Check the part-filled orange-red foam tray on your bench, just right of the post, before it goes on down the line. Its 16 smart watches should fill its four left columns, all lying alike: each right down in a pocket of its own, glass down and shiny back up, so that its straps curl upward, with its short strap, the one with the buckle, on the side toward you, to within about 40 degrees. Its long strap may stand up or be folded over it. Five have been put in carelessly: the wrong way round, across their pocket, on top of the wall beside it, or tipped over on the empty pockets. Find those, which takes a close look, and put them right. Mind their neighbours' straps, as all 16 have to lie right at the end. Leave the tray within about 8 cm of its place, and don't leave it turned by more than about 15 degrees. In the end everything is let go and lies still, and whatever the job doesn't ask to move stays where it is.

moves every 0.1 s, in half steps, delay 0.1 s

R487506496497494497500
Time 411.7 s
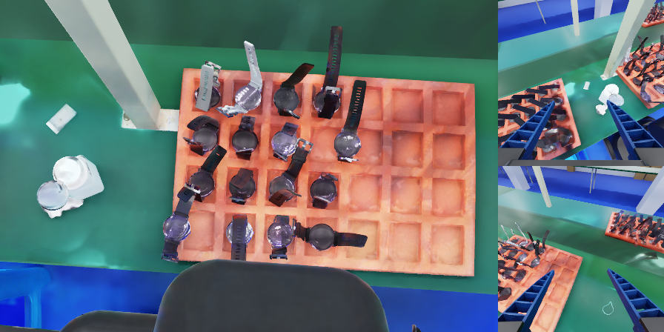C580 R601728301475558577595498532102e605676183 L391733288532560573591503458102e404708184

R474510493496486496500
R454518488491474495500
R443524486488470492500
R439526487488468492500
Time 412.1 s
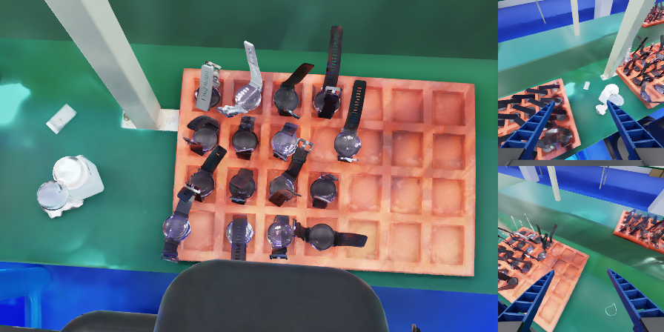C580 R594731299467563571590497544102e607675185 L391733288532560573591503458102e404708184

R434526483488464492500
R436526485488464492500
R436526485488466489500
R436526485488466489500
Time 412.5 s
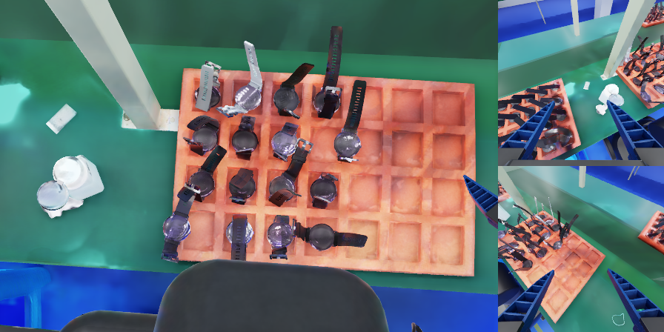C580 R580738295455572553574496567102e611672193 L391733288532560573591503458102e404708184

R440522483488468492500
R463514490494478495500
R469512493496482496500
R470514491494484495500
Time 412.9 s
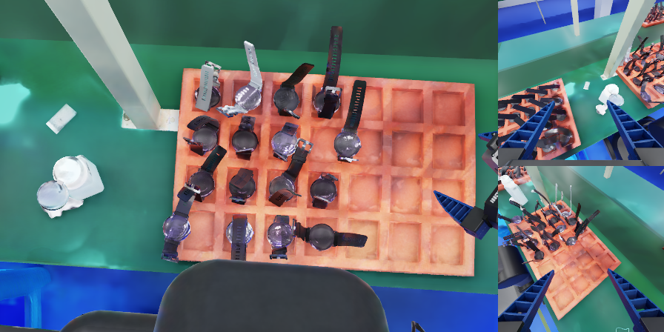C580 R570742292450576540561498580102e614669201 L391733288532560573591503458102e404708184

R473512494494484495500
R476508494496486496500
R481506497497490497500
R486506495497492497500
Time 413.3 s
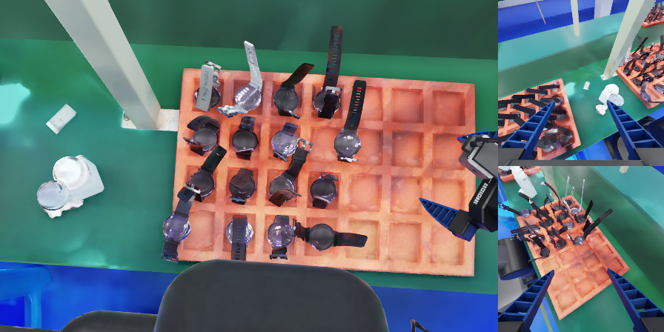C580 R565744291449579533553499585102e615669206 L391733288532560573591503458102e404708184

R489504498499494499500
R491502498499494499500
R491504498499494499500
R491504498499494499500
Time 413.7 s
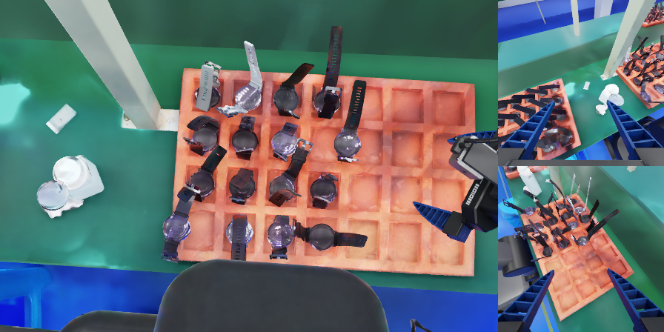C580 R563745291448580530550500587102e615669208 L391733288532560573591503458102e404708184

R491504498497494497500
R496502499
hold
hold
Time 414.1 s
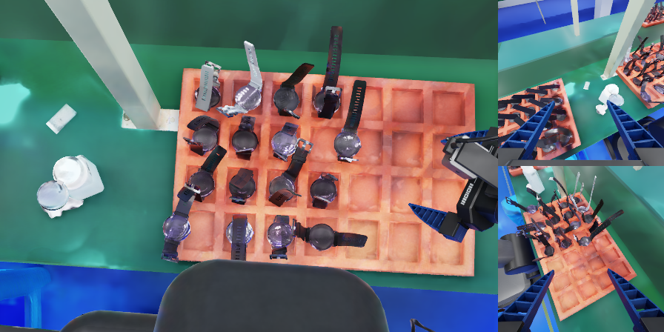C580 R562745290448581528547500588102e615669210 L391733288532560573591503458102e404708184

hold
hold
R489504512498496493460
R480506522495494485460
R464506540492490476460
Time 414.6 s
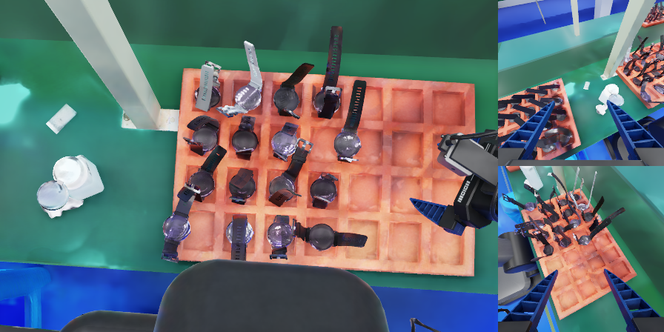C580 R561746291451583526547500588079e615669214 L391733288532560573591503458102e404708184

R454508553490486472475
R462498541496488483487
R461498543496490483500
R461510549490490472500
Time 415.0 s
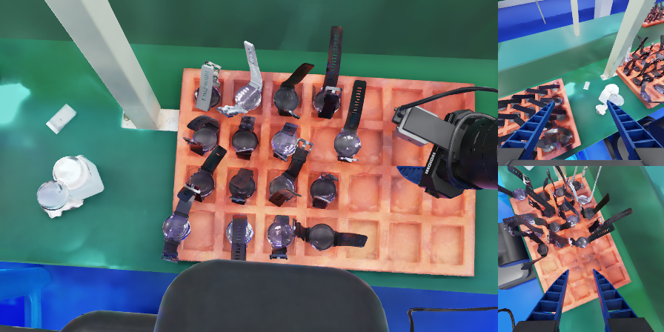C580 R555748299465592517541499591045e612674232 L391733288532560573591503458102e404708184

R457500542495490485500
R458500540494490483500e456494590
R464510543489490474500e440488605
R464502540496490480500
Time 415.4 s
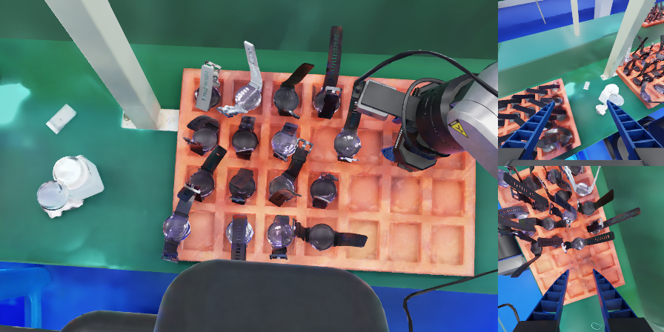C580 R548751308483598507534499594045e602678253 L391733288532560573591503458102e404708184

R470502533496492483500
R477508528494494483500
R470504527495494487500e450474558
R480504522495494487500e460466547
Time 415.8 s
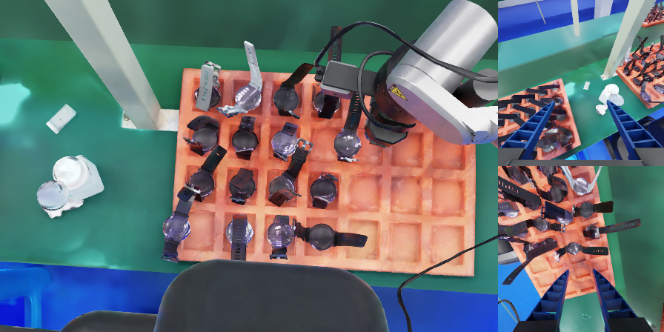C580 R543752314494600503530499596045e591677266 L391733288532560573591503458102e404708184

R487502520497496489500
R487502515498496493500
R488502510497496494500
R489502509e478472521
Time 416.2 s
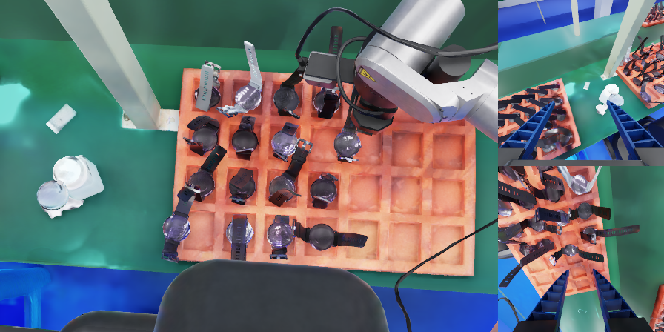C580 R541752317500600501527499596045e585673272 L391733288532560573591503458102e404708184

R490502508498498496500e482466519
R499500510500498492500
R492500509
R490502508497498497500
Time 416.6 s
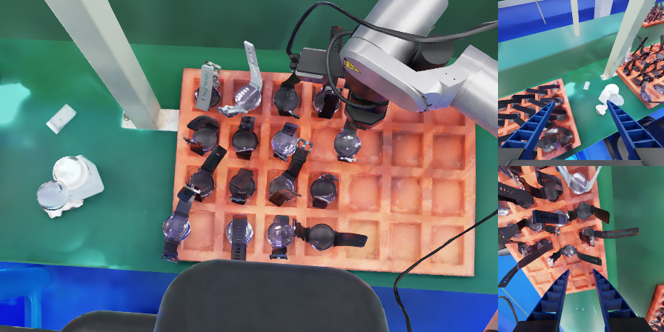C580 R539753319503600500526499597045e581669275 L391733288532560573591503458102e404708184

R496502504e485470513
R494500500497454500500e495464509
R506496505499408499500
R500500500497396500500
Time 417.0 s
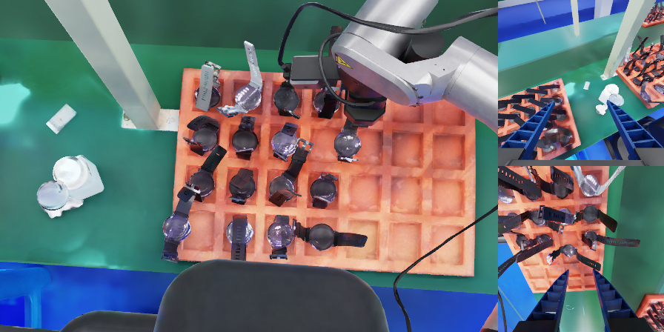C580 R539753319505600499490502599045e579665277 L391733288532560573591503458102e404708184

R499500499496396502500
R499500499496398502500e503476500
R500500500496398502500e503474500
R504498501496396499500
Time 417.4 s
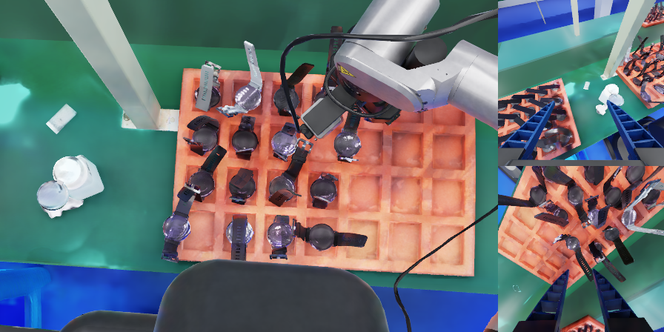C580 R538753319504600499428504569045e580663277 L391733288532560573591503458102e404708184

R500498500494398500500
R497500500499444501500
R497500500501490501500
hold
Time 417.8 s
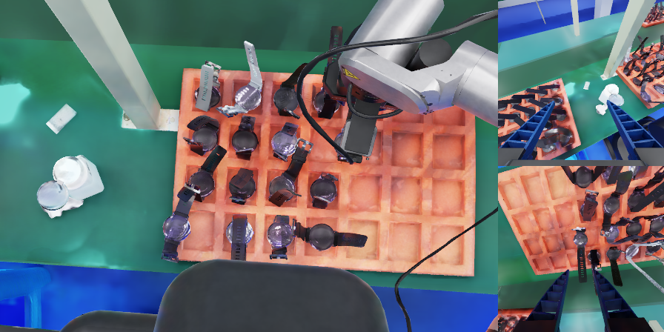C580 R539753319505600499402505521045e581661276 L391733288532560573591503458102e404708184

hold
hold
R499530499
R498556496499498499500
R498544490
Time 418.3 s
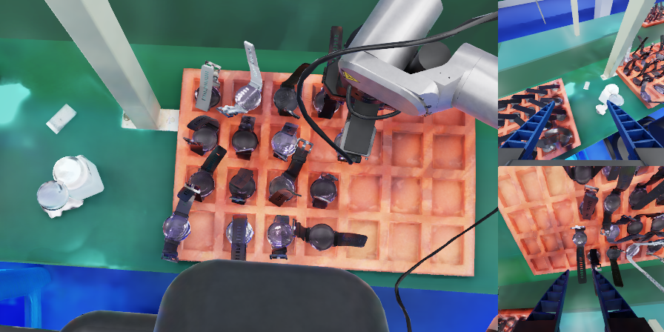C580 R539756320505600500402505521045e581662276 L391733288532560573591503458102e404708184

R498536496
R500540500
R501542496
R500534497e492508503
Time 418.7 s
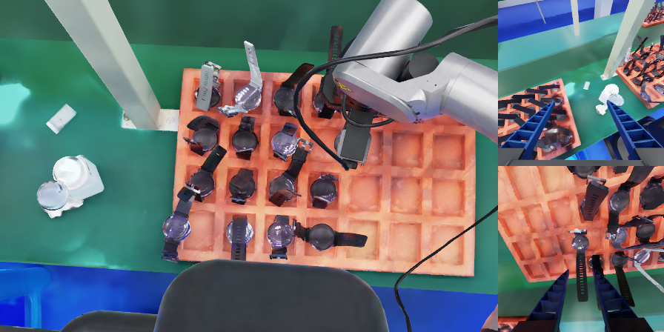C580 R539765319505600499402505520045e579667277 L391733288532560573591503458102e404708184

R500528497e492504503
R501516499
R497512500
R497514500
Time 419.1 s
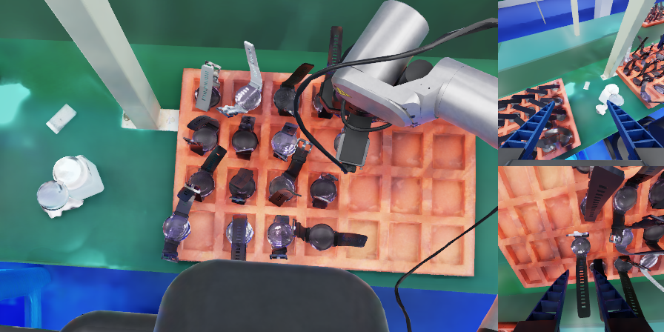C580 R539769319505600499402505521045e578668277 L391733288532560573591503458102e404708184

R500514497
R500512497
R499512499
R499512499
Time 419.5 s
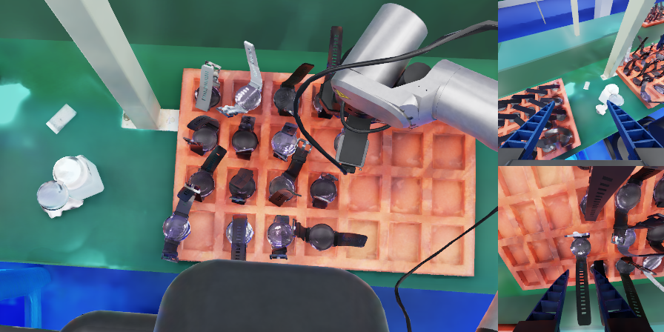C580 R539772319505600499402505521045e577669277 L391733288532560573591503458102e404708184

R499512499
R499508499499498501460
R499504499499498501460
R499502499500500500470
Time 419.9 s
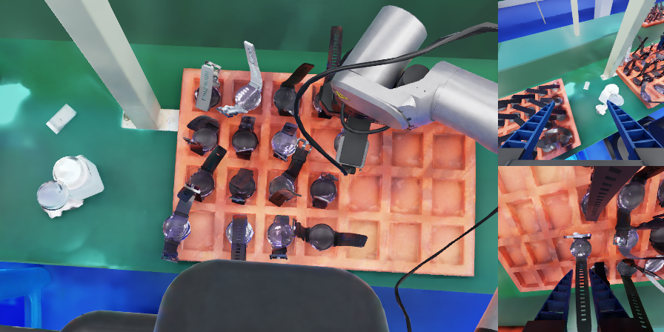C580 R540773319505600499402505520025e577670277 L391733288532560573591503458102e404708184

R499500499500500500481
R497500500500500500481
R497500500500500500481
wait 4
R499496499
R499490499
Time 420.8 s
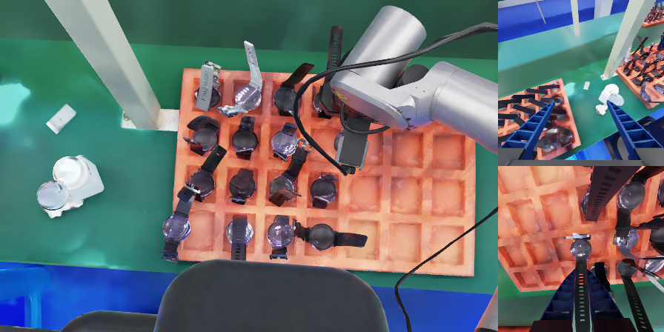C580 R539773318505600499402505520020e577670277 L391733288532560573591503458102e404708184

R500478500
R503466503
R502466504
R499468504501504499490
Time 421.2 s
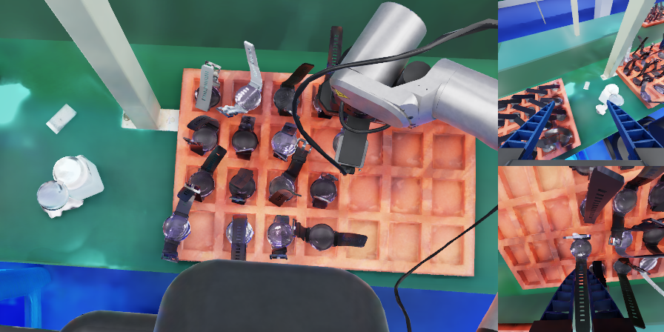C580 R538768318505600499402505519019e577668278 L391733288532560573591503458102e404708184

R487472505501510499490
R475476507503514497490
R476486505501510496490
R487494505
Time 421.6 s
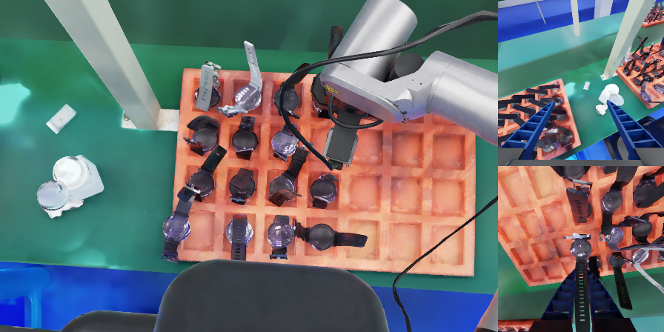C580 R534764319507600499404507527019e575666279 L391733288532560573591503458102e404708184

R493500505501504499490
R494500503501506499490
R494500503e485486508
R497498503501504499490e488482508
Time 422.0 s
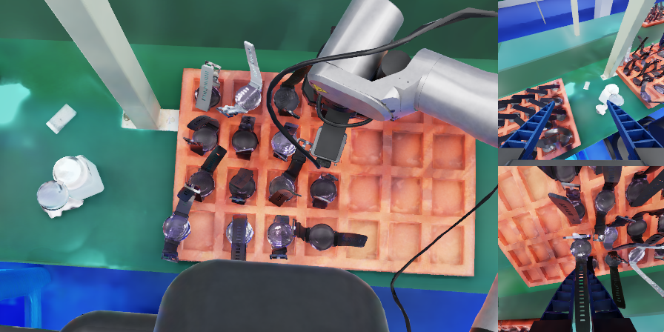C580 R533764319507600499405507530019e573666280 L391733288532560573591503458102e404708184

R502498504
R502498504
hold
hold
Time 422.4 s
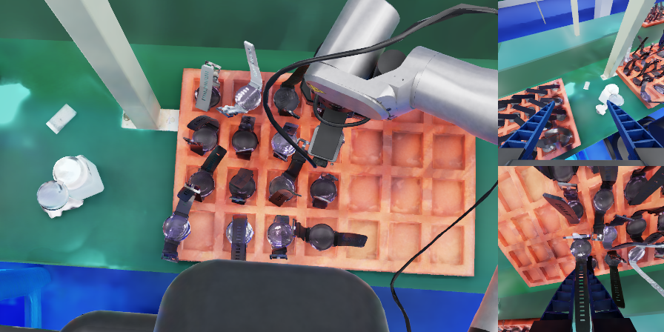C580 R532764319508600499405508531019e571664281 L391733288532560573591503458102e404708184

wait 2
R499520499497498500490
R497536497
R497532494
R500526497
R499526499
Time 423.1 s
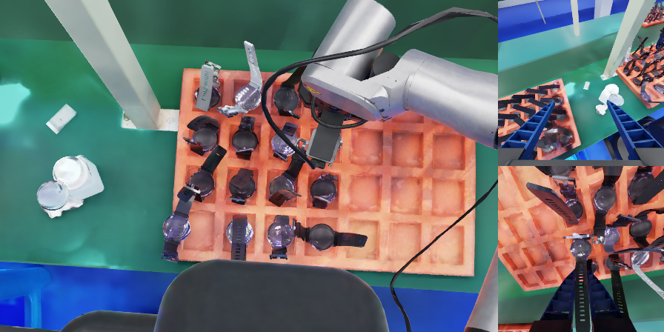C580 R532769319508600499405508530019e570667281 L391733288532560573591503458102e404708184

R498526496
R500520497
R500516497
R500514497
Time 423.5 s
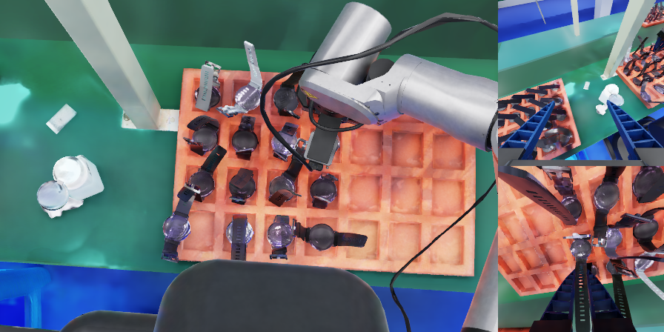C580 R531773319508600498405508530019e569670281 L391733288532560573591503458102e404708184

R500510497
R501508499
R500510500
R500512500
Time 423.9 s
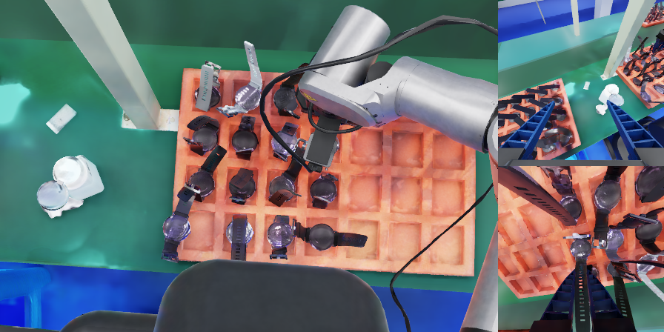C580 R531775319508600498405508530019e568671281 L391733288532560573591503458102e404708184

R501510499
R501506499
R501504499
hold
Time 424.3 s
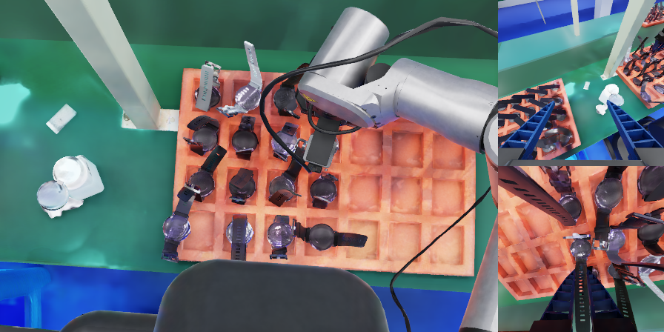C580 R531776319508600498405508530019e568671281 L391733288532560573591503458102e404708184

hold
R500502500500500500514
R500502500500500500513
R500500500500500500511
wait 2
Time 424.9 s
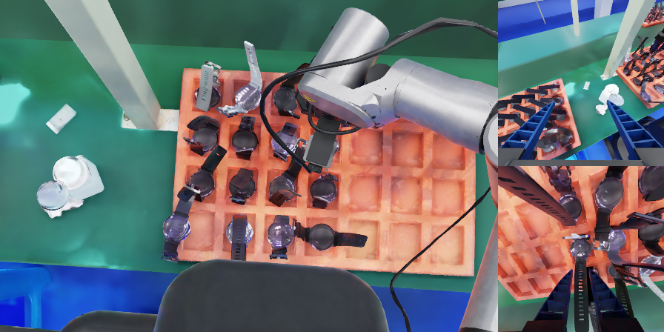C580 R531776319508600498405508530031e568671281 L391733288532560573591503458102e404708184

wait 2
R497476500
R496452502
R496418502
R496396496500500503500
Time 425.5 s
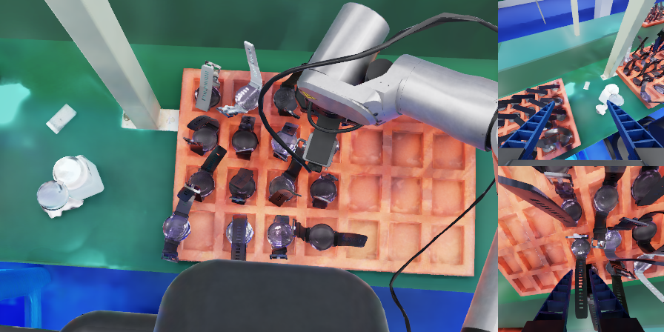C580 R531770318508600498405508530031e570668281 L391733288532560573591503458102e404708184

R502402474498500509494
R511416453498500511494
R520452437498498514500
R517478434498496517500
